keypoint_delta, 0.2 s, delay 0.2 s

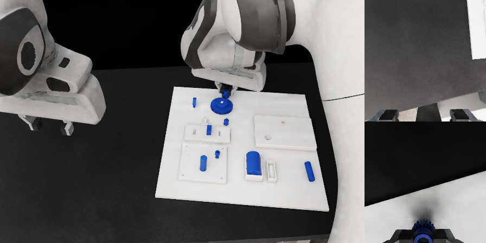R 123 674 788, 0 100 0, 93 0 -37, 15. L -226 453 436, 0 100 0, 98 0 -18, 43. Camera 710, 0 71 70, 100 0 0

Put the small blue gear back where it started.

R537451479513499493486499504 L500500500504500499495500501
